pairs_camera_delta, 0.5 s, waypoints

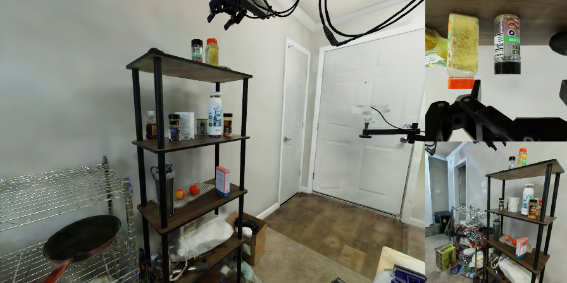R 16 -469 689, -60 31 74, -75 11 -65, 88. Camera 149, 1 -98 -17

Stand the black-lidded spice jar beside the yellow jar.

done
